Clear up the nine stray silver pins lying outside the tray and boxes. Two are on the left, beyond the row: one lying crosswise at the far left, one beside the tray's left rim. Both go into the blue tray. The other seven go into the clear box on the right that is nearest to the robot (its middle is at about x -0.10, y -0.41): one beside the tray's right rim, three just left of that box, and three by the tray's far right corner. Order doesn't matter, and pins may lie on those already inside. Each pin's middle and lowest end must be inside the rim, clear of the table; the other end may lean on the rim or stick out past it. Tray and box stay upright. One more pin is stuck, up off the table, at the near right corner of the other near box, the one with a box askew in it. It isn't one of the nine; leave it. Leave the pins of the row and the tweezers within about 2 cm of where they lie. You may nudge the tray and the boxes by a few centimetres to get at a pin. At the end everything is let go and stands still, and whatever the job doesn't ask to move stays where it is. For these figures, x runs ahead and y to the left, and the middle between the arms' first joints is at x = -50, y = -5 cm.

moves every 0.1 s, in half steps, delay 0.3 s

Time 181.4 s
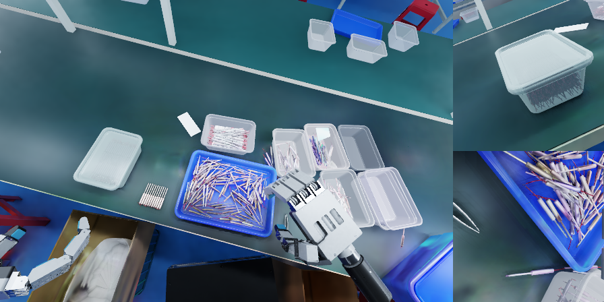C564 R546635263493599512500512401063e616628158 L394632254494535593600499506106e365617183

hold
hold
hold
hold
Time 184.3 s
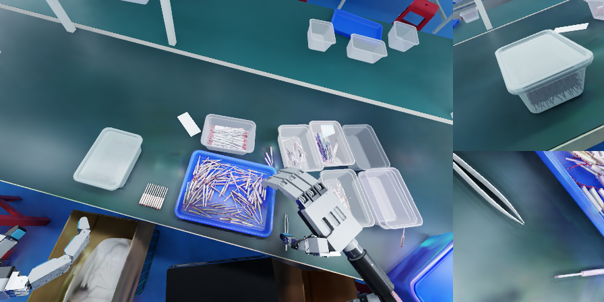C564 R555643262483599500497500400128e625629157 L394632254494535593600499506106e365617183

R509504492495512496505
R517508485492524491505
R517508481490526492500
R517510481490526492500e443472450
R517512481490526492500e472482468
R519516482492526491500
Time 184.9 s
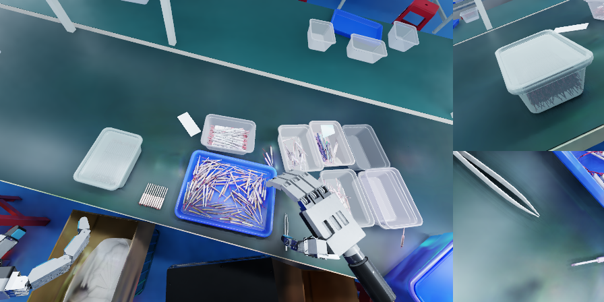C564 R559644259490599497481495402131e618626150 L394632254494535593600499506106e365617183

R519526482492526491500
R518536483492524491500e505500497
R505526492496512493500e517510513
R491516501
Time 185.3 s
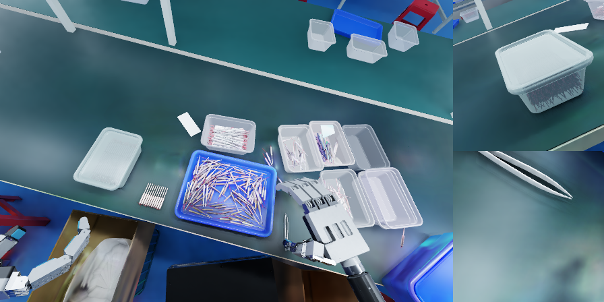C564 R562648256494600493463491408131e613623145 L394632254494535593600499506106e365617183

R486508504
R486502504e518512527
R485500502e524516532
R485498502
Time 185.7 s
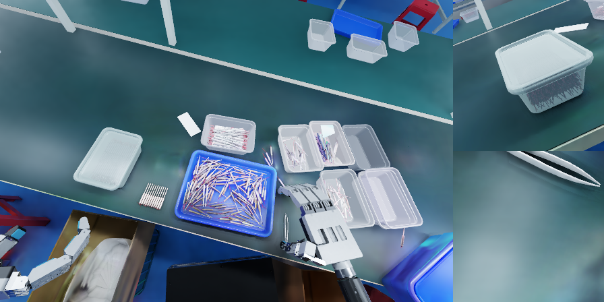C564 R562652255496600491458490410132e615625147 L394632254494535593600499506106e365617183

R484498505
R483500507e510510533
R482500508e517514544
R480500509
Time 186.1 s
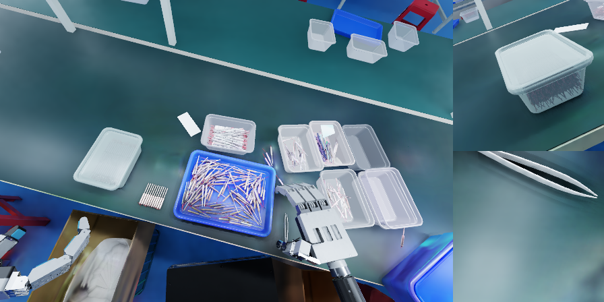C564 R559652256497600491458491410132e616626152 L394632254494535593600499506106e365617183

R500500500
R500500500
R503506498
hold
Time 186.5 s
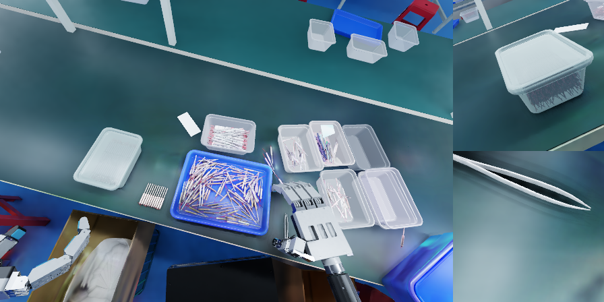C564 R557652257496600491458490410132e616627154 L394632254494535593600499506107e365617183

Re499500498
hold
hold
hold
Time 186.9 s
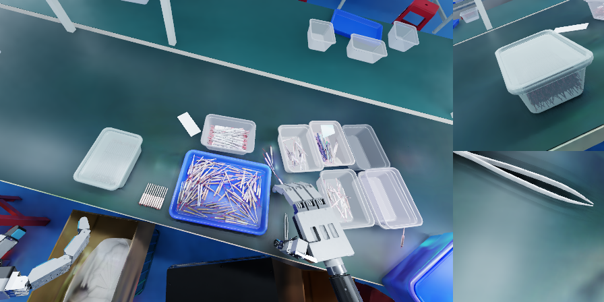C564 R558652256496600491458490410132e617627154 L394632254494535593600499506107e365617183

R494500501
R489500504
R486498508
R486498508e513512541
R483500507e521514551
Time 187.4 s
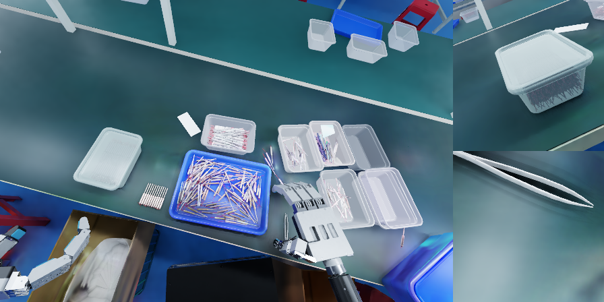C564 R557652257496600491458490410132e617627155 L394632254494535593600499506107e365617183

R480500509
R480498509
R482498508e502504538
R483500507e510506545
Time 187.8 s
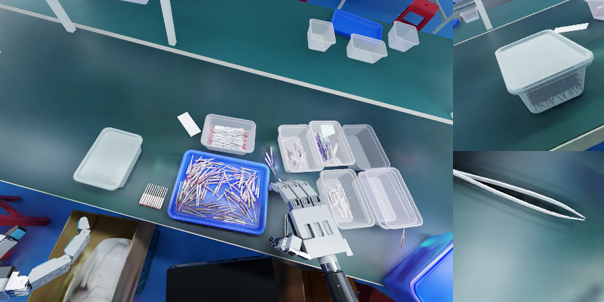C564 R554652259497600491458491410132e618629162 L394632254494535593600499506107e365617183

R486500508
R493498504
R498496501
R506484503e517504532
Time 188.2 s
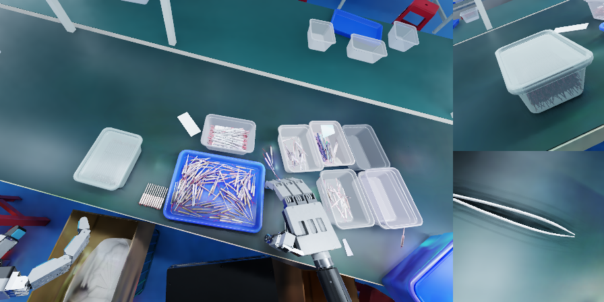C564 R550652260497600491458491410133e619629168 L394632254494535593600499506107e365617183

R513474506e521504539
R508456505500500500491
R502442503500500500490
R497464502e493498520
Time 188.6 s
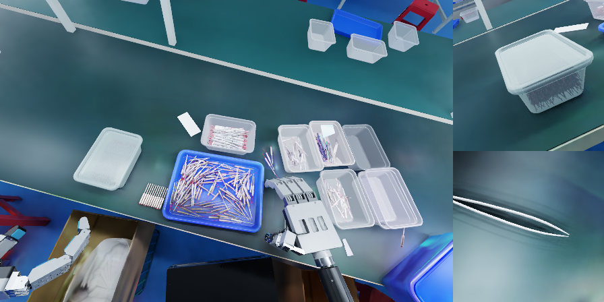C564 R552649261496600491458490410133e619630171 L394632254494535593600499506107e365617183

R498490501e506500518
hold
hold
hold
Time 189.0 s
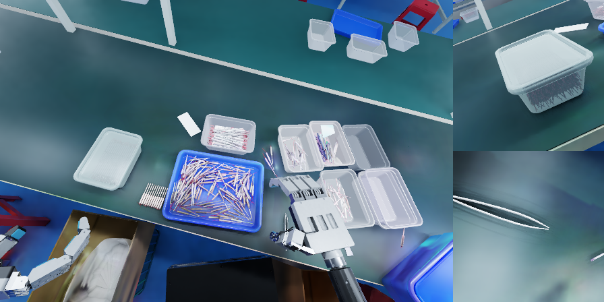C564 R552642261497600491458490410121e619629174 L394632254494535593600499506107e365617183

R502500499498500501500e495500491
R510500497492496502500e488498472
R523498496490492506500e483496452
R537494499491492508500e483494440
R542496501493496509500e481492444
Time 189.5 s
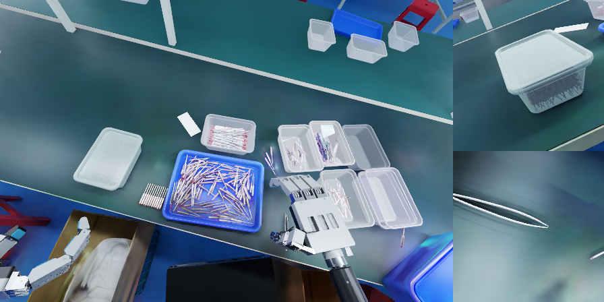C564 R553642261497599489459488409121e618629171 L394632254494535593600499506107e365617183

R532498502497498506500e487494462
R514500501e494496482
hold
hold
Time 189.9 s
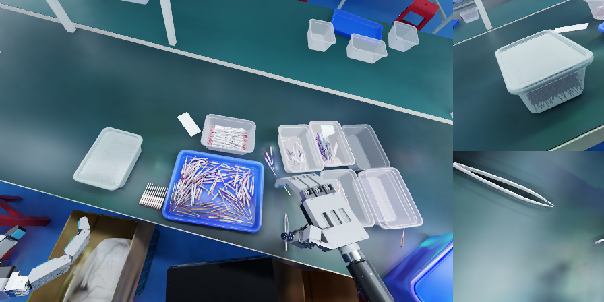C564 R560641261493598484464482408122e615628162 L394632254494535593600499506107e365617183

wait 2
R500530504
R500560507
R504552500e546510510
R508530493e551510519
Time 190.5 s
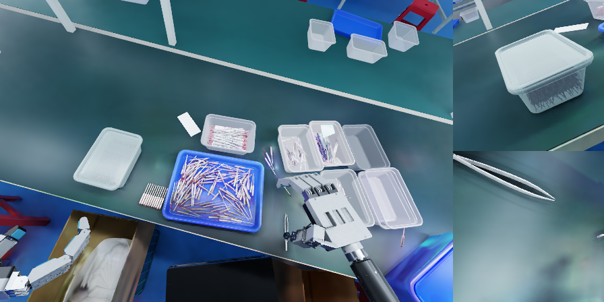C564 R560645262492598484465482408122e617629162 L394632254494535593600499506107e365617183

R509518492
R509512488
R510510485e534502503
R510510485e540504509
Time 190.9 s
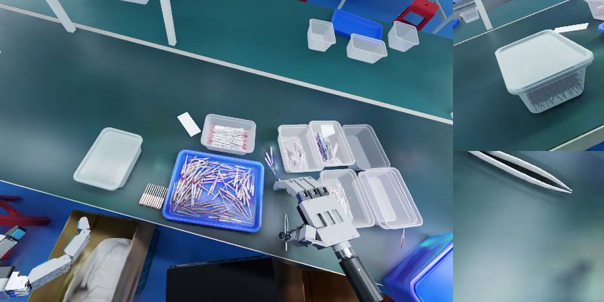C564 R561651261492598484464482408122e623630163 L394632254494535593600499506107e365617183

R513508483
R517508481
R500500500
R500500500
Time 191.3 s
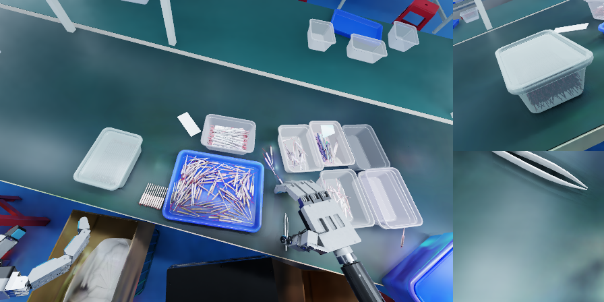C564 R563652257492598484465482408126e628630162 L394632254494535593600499506107e365617183

R502500496501500502505
R502500496
hold
hold
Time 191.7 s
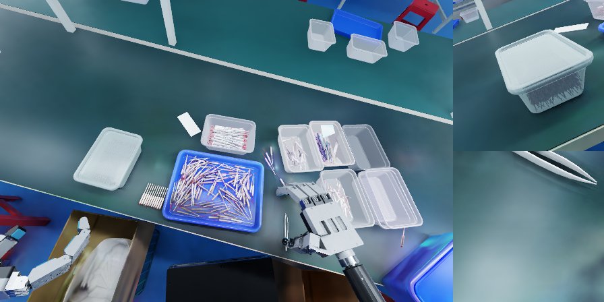C564 R563652257492598484465483408126e629630161 L394632254494535593600499506107e365617183

hold
R500484500
R500468500
R497452518
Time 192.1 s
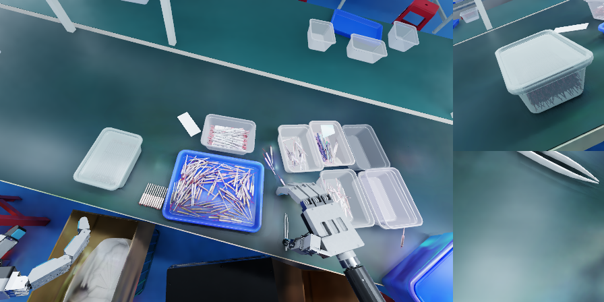C564 R563652257492598484465483408127e629630161 L394632254494535593600499506107e365617183

R495442535e485506565
R494452541e493506574
R495468543
R498484524
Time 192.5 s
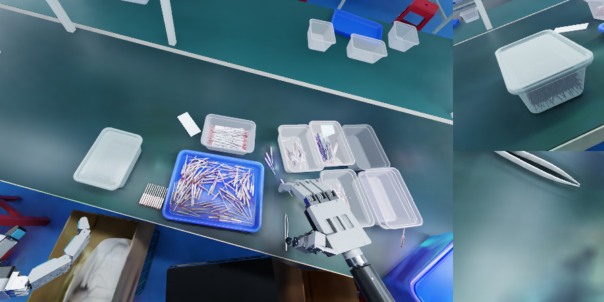C564 R563643260492598484464482408126e627630166 L394632254494535593600499506107e365617183

R500494507
hold
hold
R500494500e493500500
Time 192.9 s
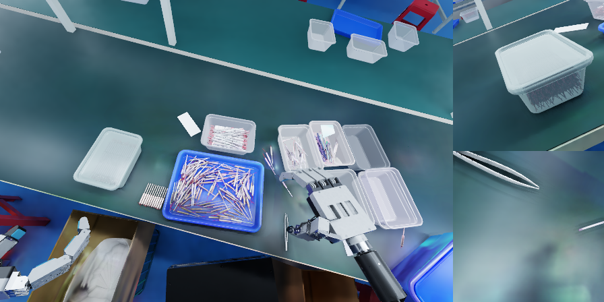C564 R563639265492598484465482408126e625630174 L394632254494535593600499506107e365617183

R496480498498496501500e481498495
R495464496499492503500e466498490
R495454496501490506500e459496485
R498454497501492506500e458494483
R499460498503494505500e461494486
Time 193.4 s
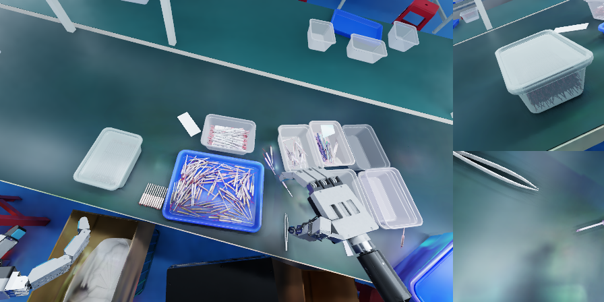C564 R563634265493598484469482407126e620630173 L394632254494535593600499506107e365617183

R499474498503496505500e477496488
R500490500e491498493
hold
hold
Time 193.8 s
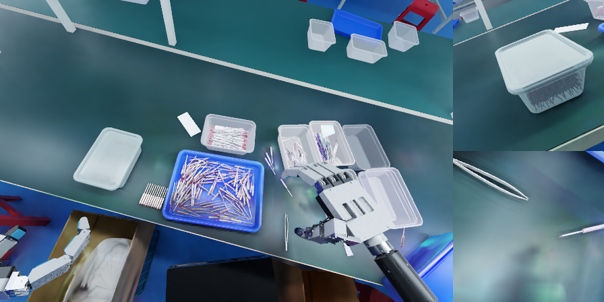C564 R562627264490598485473483405126e615629171 L394632254494535593600499506107e365617183

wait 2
R497510499502494499500e508502498
R491530496502482499500e529506490
R488550491502472503500e548508483
R493558488505470509500e565508476
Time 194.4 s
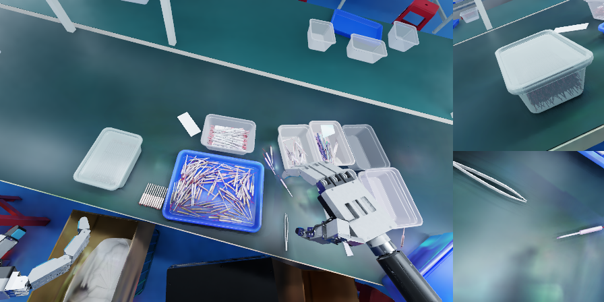C564 R562628265490599486475484404126e616629170 L394632254494535593600499506107e365617183

R504554486506476510500e568506474
R513540490504482511500e557502478
R513524495502490508500e537500488
R506508499e516500495
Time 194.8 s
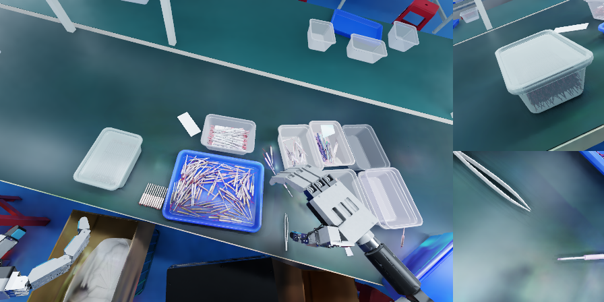C564 R560639262487598488498488401126e626631166 L394632254494535593600499506107e365617183

hold
hold
hold
hold
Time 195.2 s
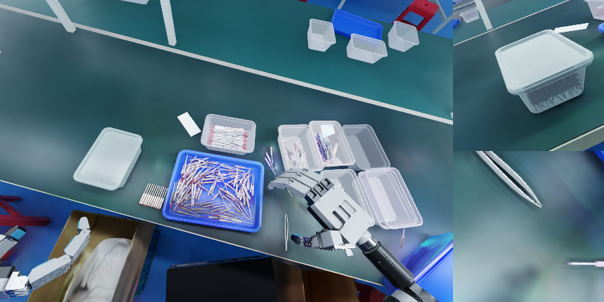C564 R561641262485598488501488401126e631631164 L394632254494535593600499506107e365617183

R498530504500500500491
R495560508500500500491
R500550500
R505528492e518498492
R507516489e525498492
R511516487
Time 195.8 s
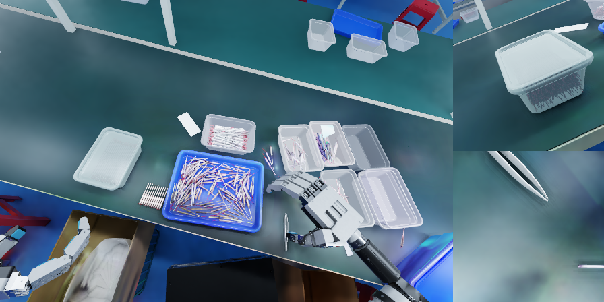C564 R561649262485598488501488401115e632630162 L394632254494535593600499506107e365617183

R510510485
R511508487
R512506486
R513506483e523494484
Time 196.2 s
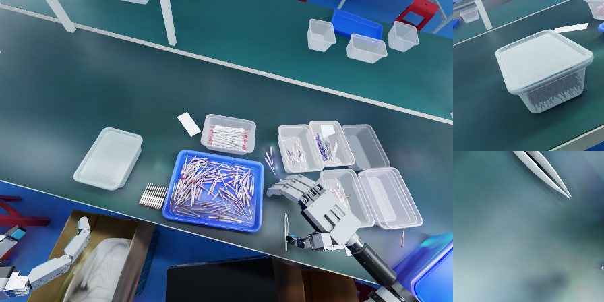C564 R563652259485598488501488401117e635630159 L394632254494535593600499506107e365617183

R514500473497510495500e496492465
R514498464495520487500
R518504457501516495500
R525514452510508501500e462460404
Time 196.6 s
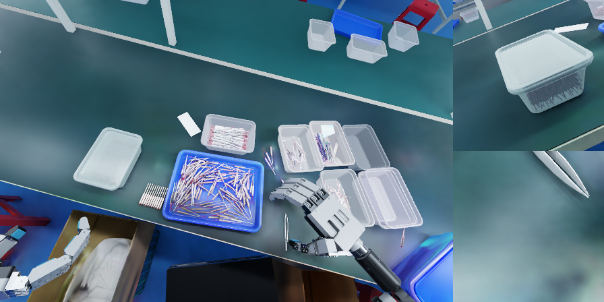C564 R566652255488598488496487401119e634627151 L394632254494535593600499506107e365617183

R520516467507504500500
R511510484503502501500
R506500494
R501496497
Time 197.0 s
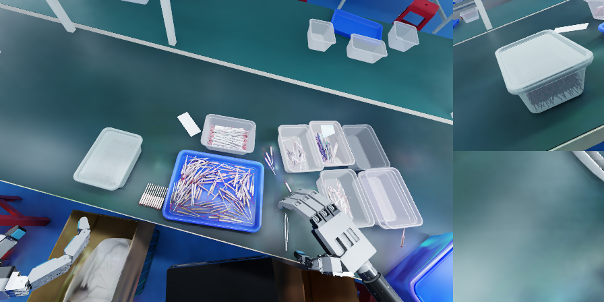C564 R569654248488599493490492401117e627623139 L394632254494535593600499506107e365617183

R500484500
R500474500
R496462509507496500500
R494452517512494500500e529514525
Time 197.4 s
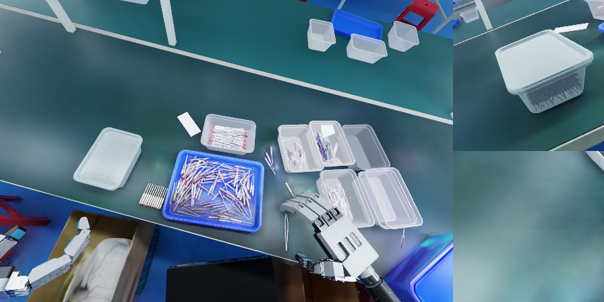C564 R570652247487599494489492401117e628622137 L394632254494535593600499506107e365617183

R493476523514494501506
R491504528519494500506
R496508516510496501500
R500502504
